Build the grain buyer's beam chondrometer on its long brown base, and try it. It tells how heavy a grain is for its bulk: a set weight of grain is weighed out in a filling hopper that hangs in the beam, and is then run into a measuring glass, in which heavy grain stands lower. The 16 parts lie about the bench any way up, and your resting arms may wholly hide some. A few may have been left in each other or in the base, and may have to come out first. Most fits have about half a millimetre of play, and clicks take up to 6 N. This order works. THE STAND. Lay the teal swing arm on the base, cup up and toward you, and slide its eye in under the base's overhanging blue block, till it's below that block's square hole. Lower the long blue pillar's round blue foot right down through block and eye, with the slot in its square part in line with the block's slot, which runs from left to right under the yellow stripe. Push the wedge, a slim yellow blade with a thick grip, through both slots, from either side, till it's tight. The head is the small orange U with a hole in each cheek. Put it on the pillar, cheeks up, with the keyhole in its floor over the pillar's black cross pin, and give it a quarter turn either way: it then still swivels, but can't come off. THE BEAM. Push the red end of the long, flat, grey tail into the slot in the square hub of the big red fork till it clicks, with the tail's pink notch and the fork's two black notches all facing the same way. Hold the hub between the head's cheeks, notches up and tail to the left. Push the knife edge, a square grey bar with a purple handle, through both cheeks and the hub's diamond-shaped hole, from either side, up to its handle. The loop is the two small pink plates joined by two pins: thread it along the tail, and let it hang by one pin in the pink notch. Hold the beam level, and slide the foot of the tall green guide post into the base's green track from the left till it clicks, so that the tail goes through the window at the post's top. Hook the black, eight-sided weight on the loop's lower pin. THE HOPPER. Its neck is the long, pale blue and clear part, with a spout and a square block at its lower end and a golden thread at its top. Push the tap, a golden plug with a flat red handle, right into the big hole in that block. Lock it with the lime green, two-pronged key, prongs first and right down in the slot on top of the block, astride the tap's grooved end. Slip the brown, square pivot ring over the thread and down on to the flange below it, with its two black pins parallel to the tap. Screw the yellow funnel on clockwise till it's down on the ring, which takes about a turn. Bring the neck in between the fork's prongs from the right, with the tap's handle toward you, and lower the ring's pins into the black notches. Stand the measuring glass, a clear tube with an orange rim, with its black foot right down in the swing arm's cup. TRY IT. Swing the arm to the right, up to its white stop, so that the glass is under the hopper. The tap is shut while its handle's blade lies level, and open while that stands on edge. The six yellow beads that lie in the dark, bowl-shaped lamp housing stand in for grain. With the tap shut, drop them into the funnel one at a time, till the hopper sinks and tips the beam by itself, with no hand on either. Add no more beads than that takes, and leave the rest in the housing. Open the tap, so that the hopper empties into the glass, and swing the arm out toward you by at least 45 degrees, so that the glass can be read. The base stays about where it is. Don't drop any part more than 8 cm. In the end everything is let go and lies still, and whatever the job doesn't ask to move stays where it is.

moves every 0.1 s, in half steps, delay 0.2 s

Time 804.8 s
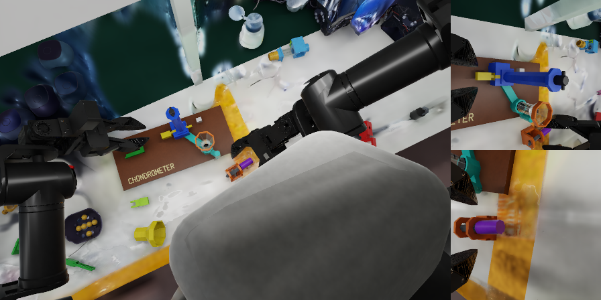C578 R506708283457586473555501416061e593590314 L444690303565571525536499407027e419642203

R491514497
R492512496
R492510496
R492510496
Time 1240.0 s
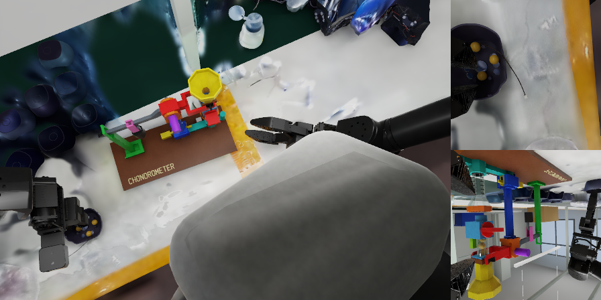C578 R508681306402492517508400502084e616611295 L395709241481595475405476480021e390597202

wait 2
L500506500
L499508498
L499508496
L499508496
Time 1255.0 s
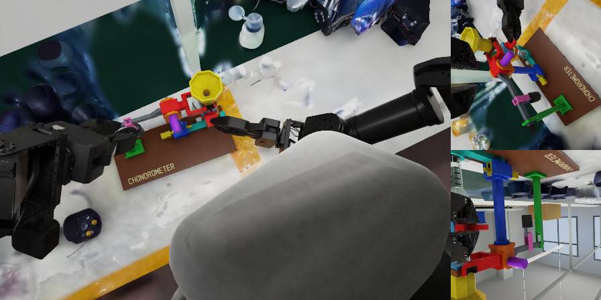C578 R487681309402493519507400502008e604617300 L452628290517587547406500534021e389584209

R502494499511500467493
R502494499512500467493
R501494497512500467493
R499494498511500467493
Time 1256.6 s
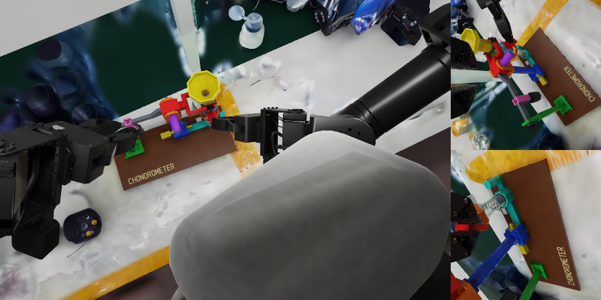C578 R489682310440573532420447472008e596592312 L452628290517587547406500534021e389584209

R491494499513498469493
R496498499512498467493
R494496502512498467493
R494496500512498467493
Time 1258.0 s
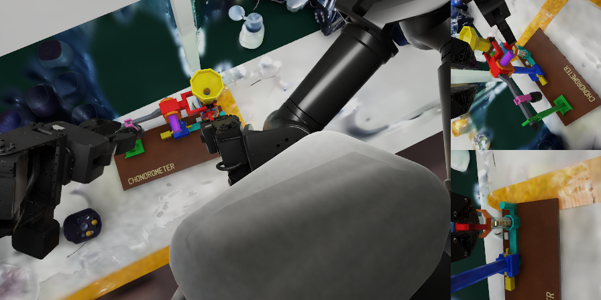C578 R488681310480586546406496466009e564583317 L452628290517587547406500534021e389584209

R500500500500500500508
hold
hold
hold
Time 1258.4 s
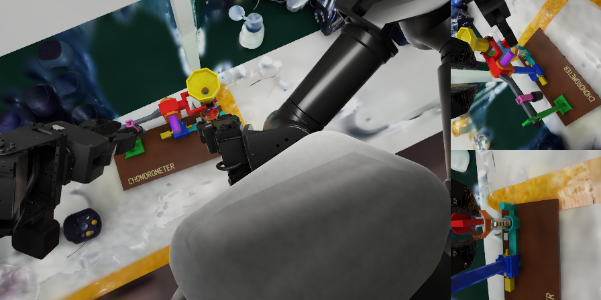C578 R488681310480586546406496466031e564583317 L452628290517587547406500534021e389584209

hold
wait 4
R506474486
R512446471
R511442475502492499500
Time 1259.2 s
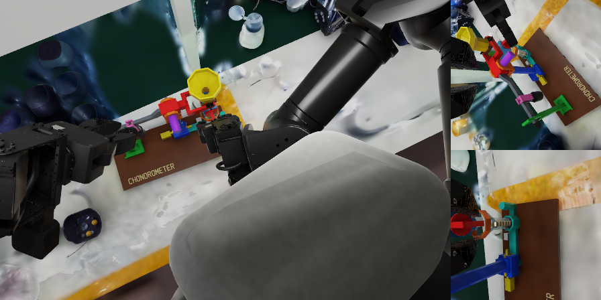C578 R489681309480587546406496466031e564582317 L452628290517587547406500534021e389584209

R513452488501484497500
R513462502503474495500
R510468512504466494500
R512472517506466492500
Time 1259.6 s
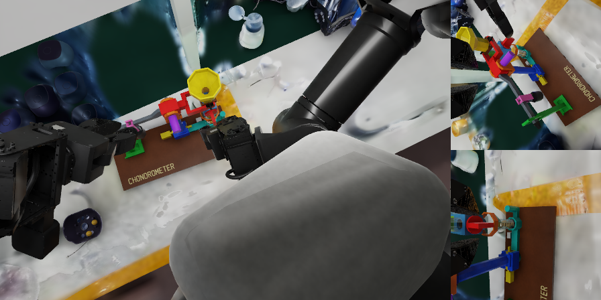C578 R491671305477587544410498457031e568575317 L452628290517587547406500534021e389584209

R514472519506466492500
R512470519504466494500
R512472519504468494500
R513472521506468494500
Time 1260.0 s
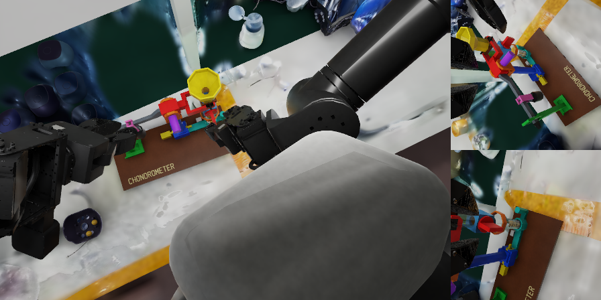C578 R493666306470587539425504434031e576564316 L452628290517587547406500534021e389584209

R511472520506466494500
R511478522506466494500
R512484524505466496500
R512504525502466499500
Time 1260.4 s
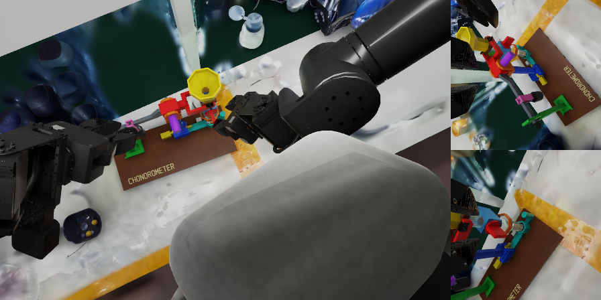C578 R495661308465588533445509417031e583554312 L452628290517587547406500534021e389584209

R511520528501468502500
R515542529497468503500
R515552529495466504500
R520562529494468502500
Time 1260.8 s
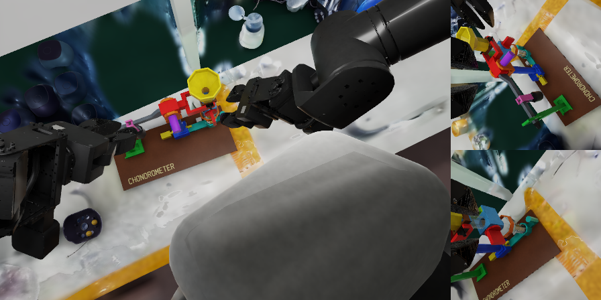C578 R497663312456587523470510405031e589552310 L452628290517587547406500534021e389584209

R519562527493468504500
R521562525493468504500
R519564527495468504500
R517564528495468504500
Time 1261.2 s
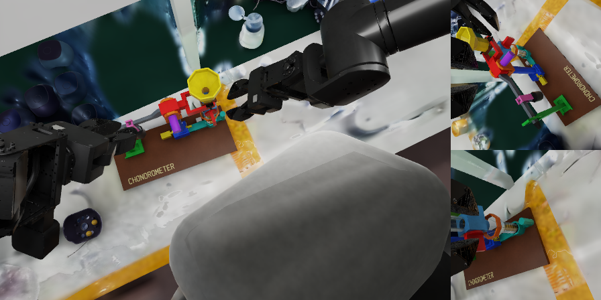C578 R498672317449586509493506400031e594558311 L452628290517587547406500534021e389584209

R519564527492468502500
R519562526492468502500
R516556524497474503500
R514544519498482501500
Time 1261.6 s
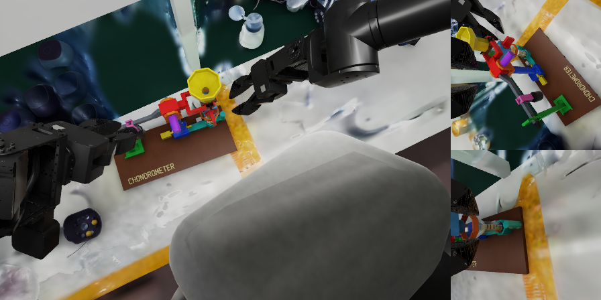C578 R501685322446583489522502403031e593567313 L452628290517587547406500534021e389584209

R504534505498490501500
R493528498
R490524495
R491518497
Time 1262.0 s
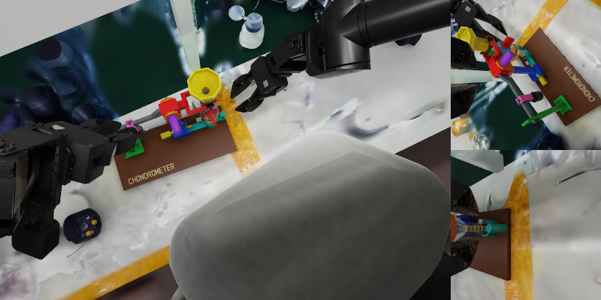C578 R502693325446582482534501406031e590574315 L452628290517587547406500534021e389584209

R491514499498498501500
R493512498
R494512500
R495510497
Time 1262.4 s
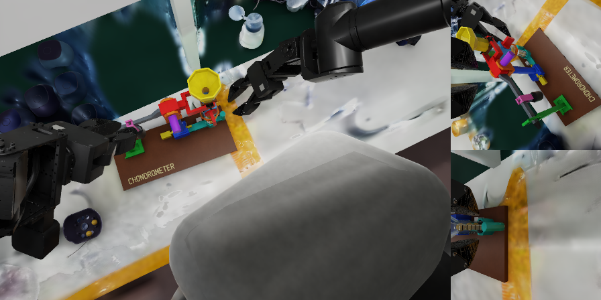C578 R501697324446582480534500406031e588577316 L452628290517587547406500534021e389584209

R493510498
R494508500
R497504499
hold
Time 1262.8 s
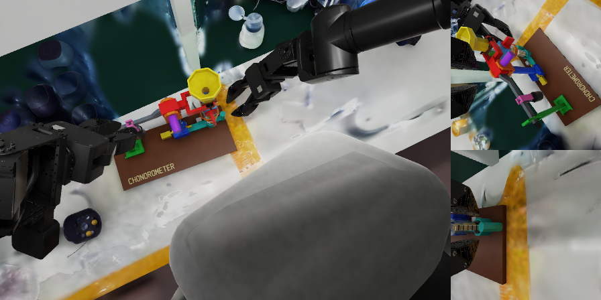C578 R500699324446582480535500406031e587578316 L452628290517587547406500534021e389584209

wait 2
R493512498
R486522494
R483526493
R486522494
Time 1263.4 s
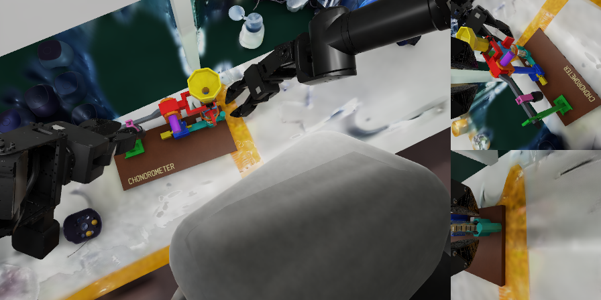C578 R499700324446582480535500406031e585580316 L452628290517587547406500534021e389584209

R490518495
R493510498
R493508498
R493508498
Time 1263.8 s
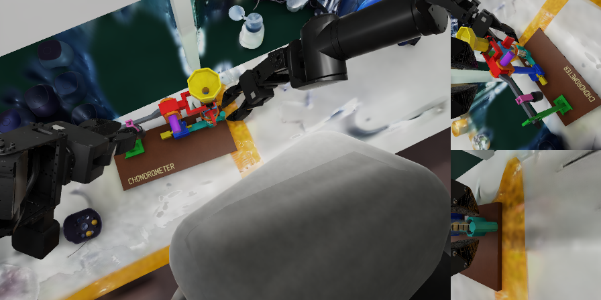C578 R496705322446582480535500406031e582583317 L452628290517587547406500534021e389584209

R492510496
R493508498
R493508498
R494508500
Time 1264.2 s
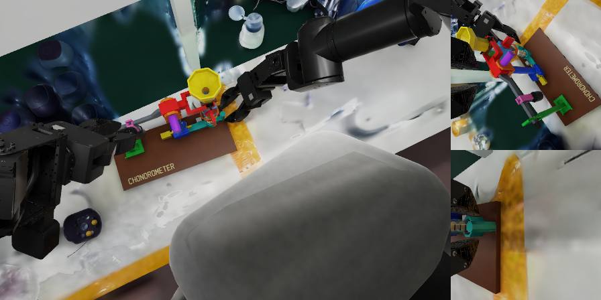C578 R495706322446582480535500406031e581584317 L452628290517587547406500534021e389584209

R496504499
hold
hold
hold
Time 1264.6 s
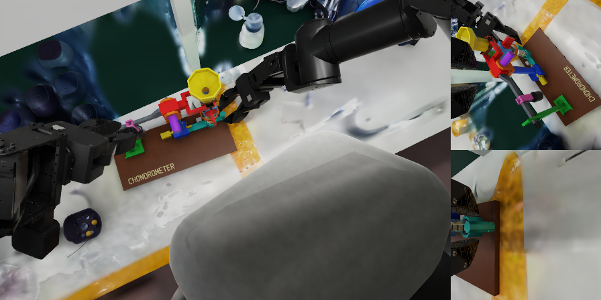C578 R494707322446582480535500406031e580585317 L452628290517587547406500534021e389584209

R500500500500500500469
R500500500500500500469
R500500500500500500478
R500500500500500500485
R500500500500500500485
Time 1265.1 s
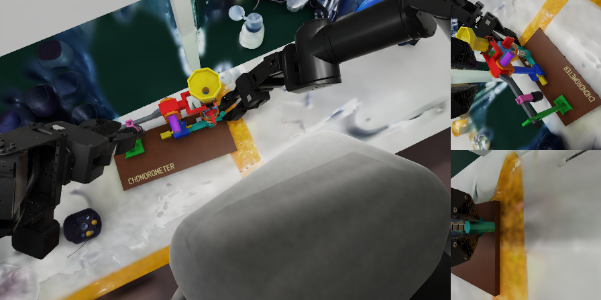C578 R494707322446582480535500406016e580585317 L452628290517587547406500534021e389584209

R500500500500500500485
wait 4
R504500486500514500490
R509500470500528500490
R511500456498530501490
R509500455498530501490
R506500454497532499490
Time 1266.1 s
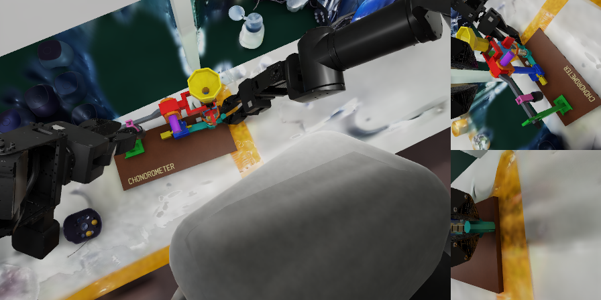C578 R495707319444582489522501402016e583585317 L452628290517587547406500534021e389584209

R504500453497532499490
R499500452498530501490
R497500453496530501490
R495500451496530501490
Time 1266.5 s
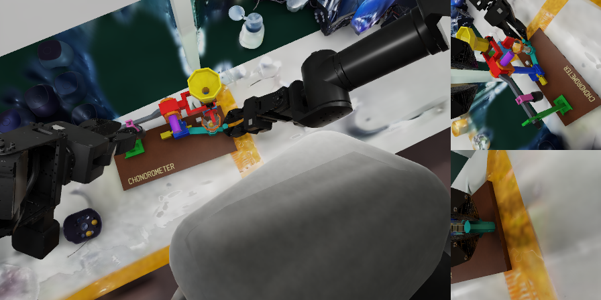C578 R496707312443582503497502400016e587587316 L452628290517587547406500534021e389584209

R493500452498532501490
R489500451498532501490
R487500454496530501490
R490500470496516501490
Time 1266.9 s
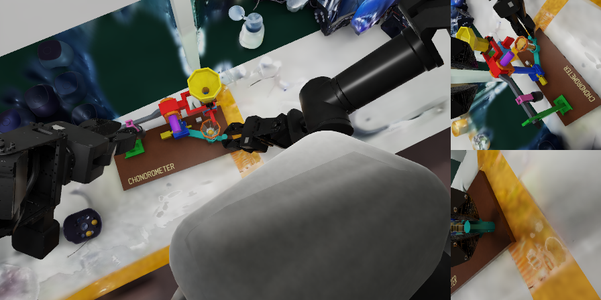C578 R496707305445582515476502403016e588591315 L452628290517587547406500534021e389584209

R489500472499514503490
R490500474501520502490
R487500473498518501490
R492500482498510501490
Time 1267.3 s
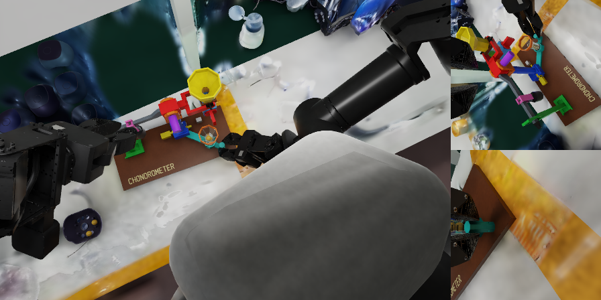C578 R494707299448582525458501409016e586598314 L452628290517587547406500534021e389584209

R493500485498508501490
R491500486498508501490
R491500484498510501490
R491500486500510500490
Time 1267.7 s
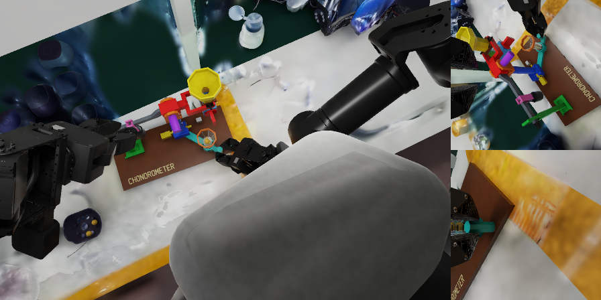C578 R492707296451582529450501414016e584603313 L452628290517587547406500534021e389584209

R491500486500508500490
R491500486498508501490
R494500489499506503490
R496500493
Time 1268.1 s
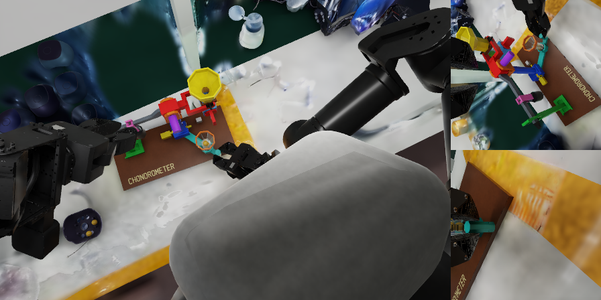C578 R491707294453582533444501417016e581606313 L452628290517587547406500534021e389584209

R499500496
hold
hold
hold
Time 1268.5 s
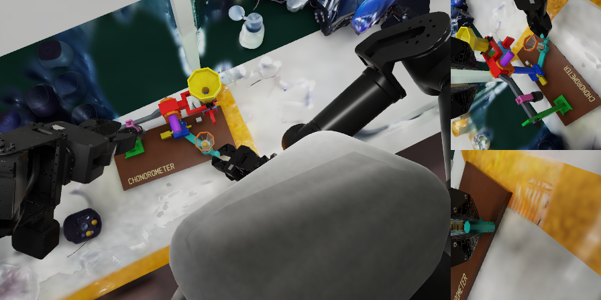C578 R491707293453582534442500419016e581608312 L452628290517587547406500534021e389584209

hold
R499500498500500500519
R499500498500500500519
R499500498500500500516
R499500503500500500507
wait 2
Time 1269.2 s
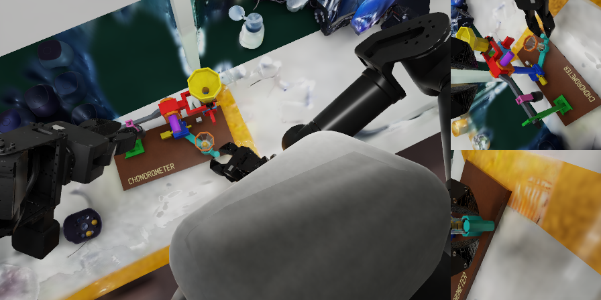C578 R490708292453582533442500418033e581608312 L452628290517587547406500534021e389584209

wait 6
R503482497
R507464496
R509456495
R510456499
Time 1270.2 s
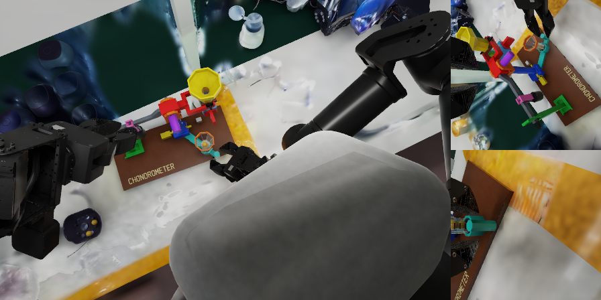C578 R491705292453582533442500418033e582606313 L452628290517587547406500534021e389584209

R524468517500484500500
R539478536500470500500
R551482555504468499500
R549482554502468499500
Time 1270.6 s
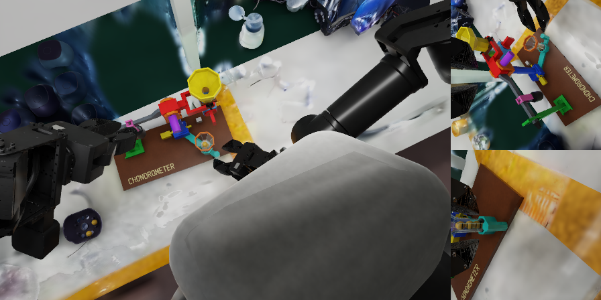C578 R494698293450582528450499414033e588599314 L452628290517587547406500534021e389584209

R546484551502472499500
R538486547504476499500
R532490536502480499500
R520494523502490499500
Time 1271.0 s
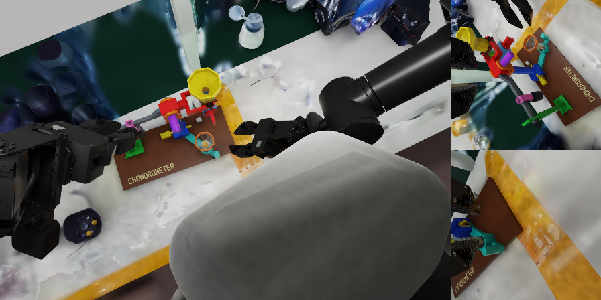C578 R503695301445582516472499404033e600586312 L452628290517587547406500534021e389584209

R516496518502494499500
R516494512500490500500
R518496517502490499500
R514498517502492499500
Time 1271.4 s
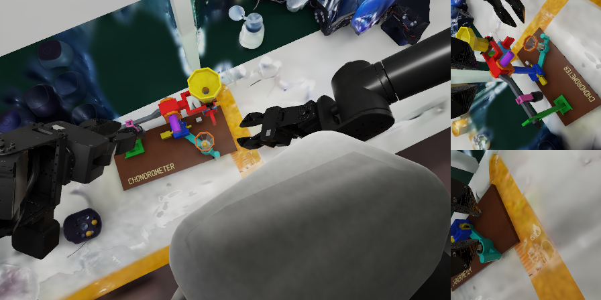C578 R507694305444582511481500402033e605581310 L452628290517587547406500534021e389584209

R512498513500494500500
R512498511500496500500e516500491
R512500511500496500500
R507498508500494500500
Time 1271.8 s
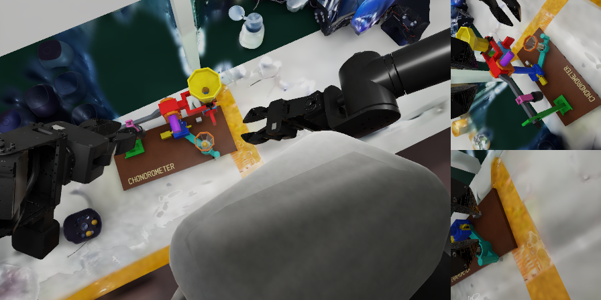C578 R509693308443582508487500401033e607579309 L452628290517587547406500534021e389584209

R509498508500494500500
R508498506
R506502504
hold
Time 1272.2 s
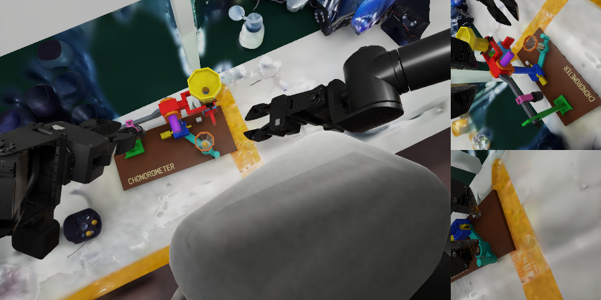C578 R510692309443582505491500400033e609579308 L452628290517587547406500534021e389584209

hold
hold
hold
R501500497500500500540
R501500497500500500540
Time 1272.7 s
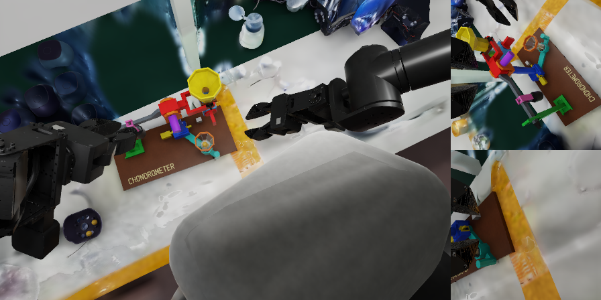C578 R511692310443582505491500400033e610579307 L452628290517587547406500534021e389584209

R500500500500500500540
R500500500500500500531
R500500500500500500519
R500500500500500500511
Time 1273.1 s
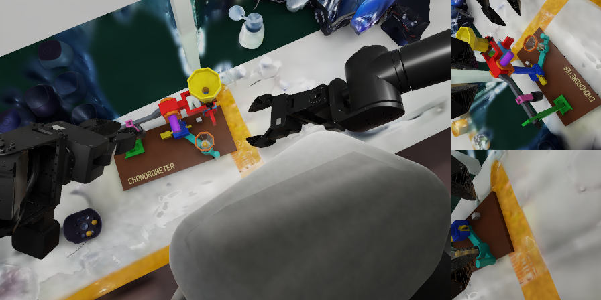C578 R511692310443582505491500400077e610579307 L452628290517587547406500534021e389584209

hold
hold
hold
hold
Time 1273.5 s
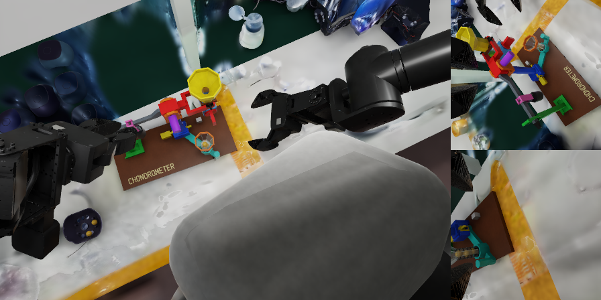C578 R511692310443582505491500400093e610579307 L452628290517587547406500534021e389584209

hold
hold
hold
hold
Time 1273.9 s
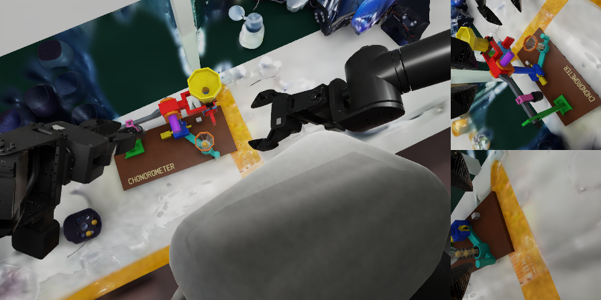C578 R511692310443582505491500400093e610579307 L452628290517587547406500534021e389584209

hold
hold
hold
hold
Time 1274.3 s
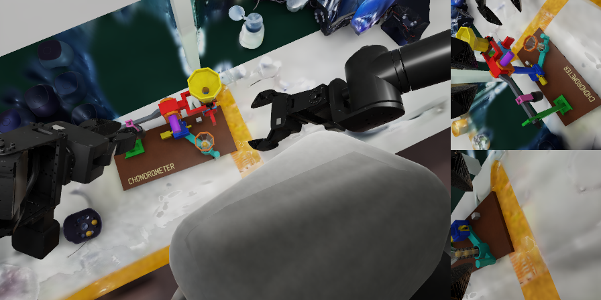C578 R511692310443582505491500400093e610579307 L452628290517587547406500534021e389584209

hold
hold
hold
hold
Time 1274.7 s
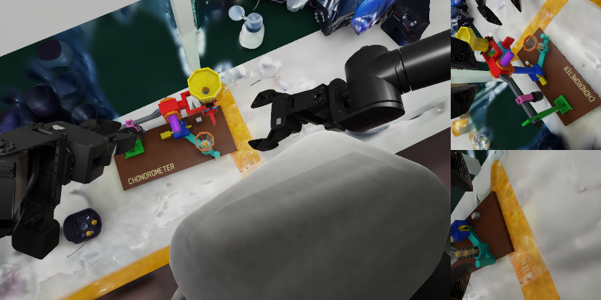C578 R511692310443582505491500400093e610579307 L452628290517587547406500534021e389584209

done
